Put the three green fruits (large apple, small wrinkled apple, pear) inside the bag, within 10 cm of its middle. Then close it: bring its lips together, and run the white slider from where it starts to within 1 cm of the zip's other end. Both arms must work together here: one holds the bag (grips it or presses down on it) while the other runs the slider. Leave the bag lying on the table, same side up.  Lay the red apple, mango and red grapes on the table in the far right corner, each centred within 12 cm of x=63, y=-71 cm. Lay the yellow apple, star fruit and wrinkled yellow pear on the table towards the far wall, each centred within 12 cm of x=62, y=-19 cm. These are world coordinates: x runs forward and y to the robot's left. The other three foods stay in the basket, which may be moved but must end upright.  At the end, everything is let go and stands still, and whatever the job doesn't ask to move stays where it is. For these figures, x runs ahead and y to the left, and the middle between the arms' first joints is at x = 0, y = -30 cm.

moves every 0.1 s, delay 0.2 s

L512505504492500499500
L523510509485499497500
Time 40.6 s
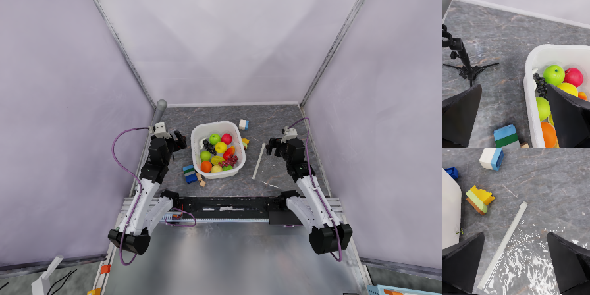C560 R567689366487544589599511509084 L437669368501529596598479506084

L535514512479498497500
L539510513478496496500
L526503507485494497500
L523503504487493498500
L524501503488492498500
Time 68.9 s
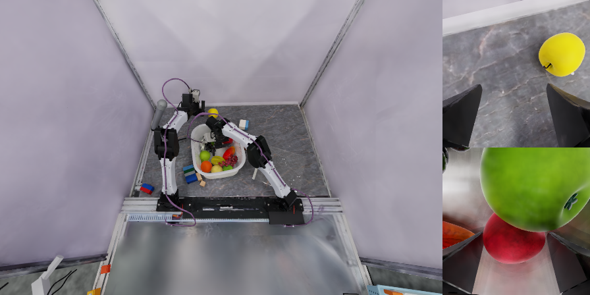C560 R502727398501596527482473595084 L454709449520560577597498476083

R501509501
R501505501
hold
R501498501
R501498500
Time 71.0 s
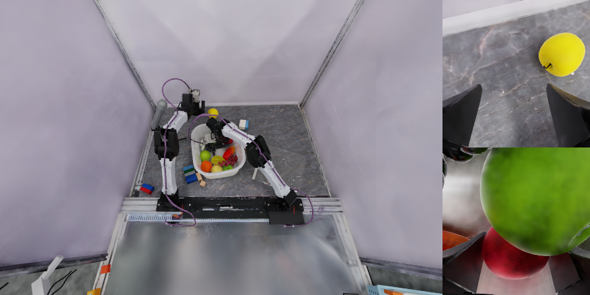C560 R503731398502597526481475595076 L454709449520560577597498476083

R499498499
R499498499
R499481496
R499465493
R500455490499500499490
R502453486498500498490
R501458480497504501490
R499468474496507503490
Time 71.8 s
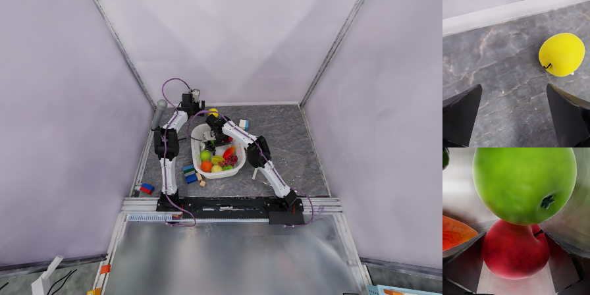C560 R502722399500596527482473595075 L454709449520560577597498476083

R492471475498509509490
R483463480502510516490
R476450486507510523490
R471441492511510528490
R474453496509507523490
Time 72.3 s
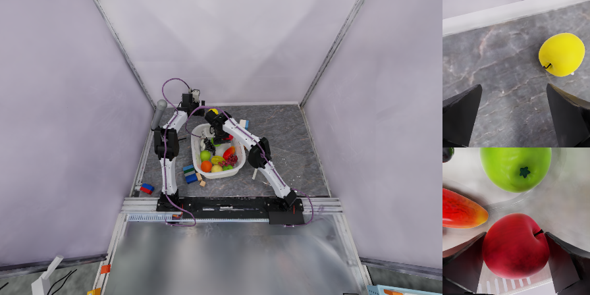C560 R502712394499596527490473596075 L454709449520560577597498476083

R478470497506504517490
R482488498502502511490
R485498497500501507490
R487498496500500506490
R487498496500500505490
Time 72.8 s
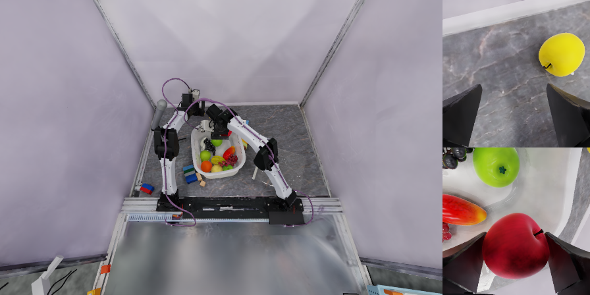C560 R498699394485592536503464593075 L454709449520560577597498476083

R489498496500500505490
R492497497500500503490
R496497499
R500497500
R501496501
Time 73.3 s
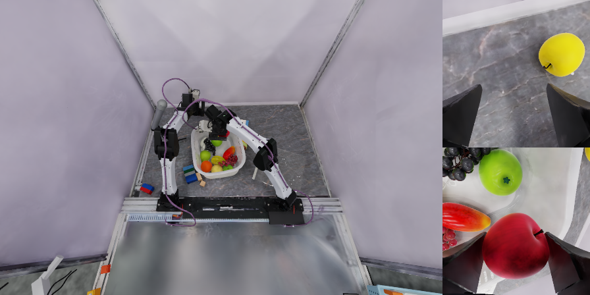C560 R495699393481592535504465593075 L454709449520560577597498476083

R501496502
R501497501
R501497501
R501497501
R501497501
R501497501
R501498501
R501498501
R502499500
hold
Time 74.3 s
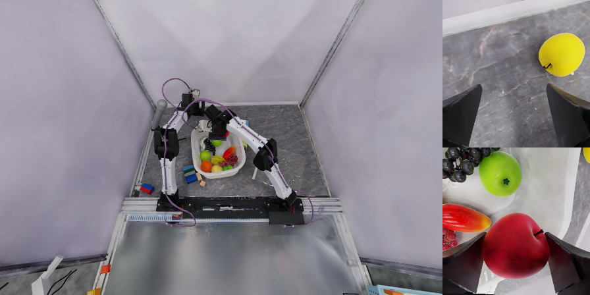C560 R495699393480591536505464593075 L454709449520560577597498476083

R502502499
R502502499
R502502499
R502502499
R514484512502503504490
R525467524505507508490
R531460531506509511490
R535457536507510513490
R531462534506509513490
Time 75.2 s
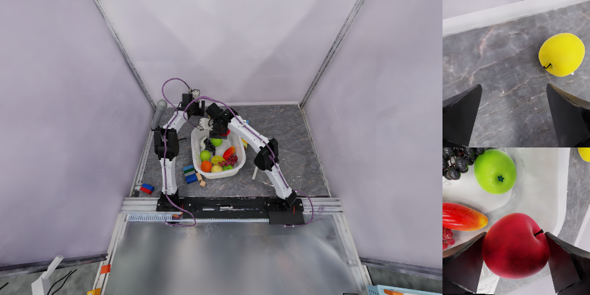C560 R498695396479590538509463592075 L454709449520560577597498476083

R517475522504506511490
R513485524503505511490
R515492525501506511490
R520492532502508513490
R517492531503508512490
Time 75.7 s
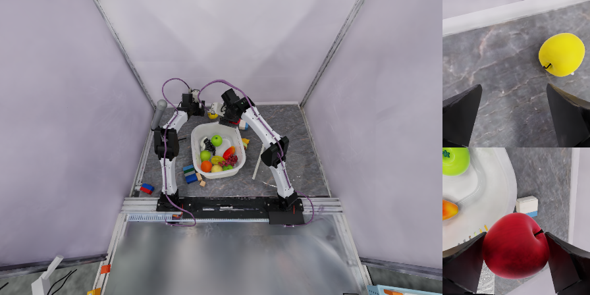C560 R511685407476585546524459588075 L454709449520560577597498476083

R519498534503508511490
R516504533502507511490
R516508536501507513490
R510509531501506511490
R516514535501507511490
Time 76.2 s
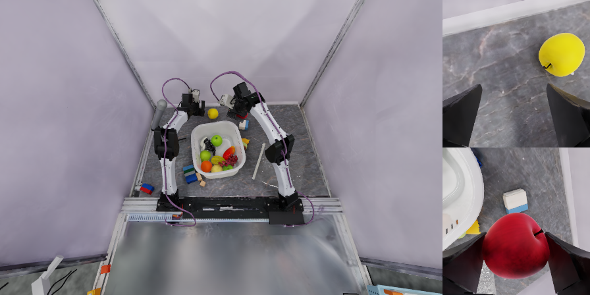C560 R522683416474582550538461584075 L454709449520560577597498476083

R517521537500507511490
R519527540499507511490
R514530534498506509490
R517532534498506509490
R517528534499506511490
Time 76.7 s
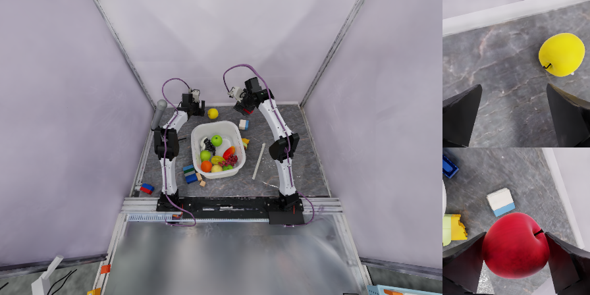C560 R533682426471578555550463578075 L454709449520560577597498476083

R521526537500507512490
R516528532499506510490
R520532533499506510490
R520531533500506511490
R523528535501507513490
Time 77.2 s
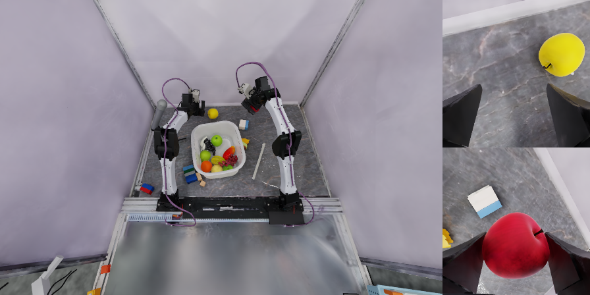C560 R544688434471577557561469573075 L454709449520560577597498476083

R517527530501505511490
R522534530500506511490
R523536530499506511490
R526537531500507512490
R520535528500505510490
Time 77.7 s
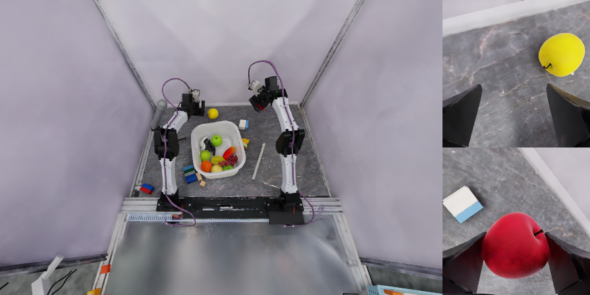C560 R555692442470573562571473566075 L454709449520560577597498476083

R524532527501506510490
R525529527502505511490
R529531529502506512490
R523532525501505511490
R527532524501505510490
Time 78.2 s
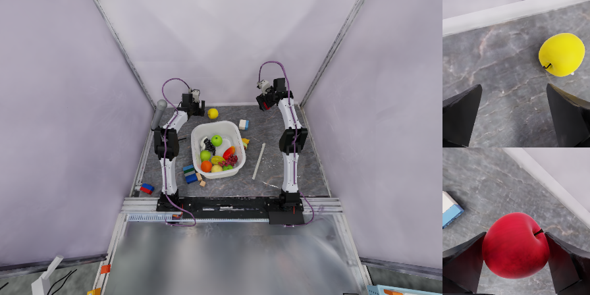C560 R567698449470570565579479558075 L454709449520560577597498476083

R527528524503505510490
R531524526505506511490
R524521524505504510490
R528522523505505510490
R531524522505505510490
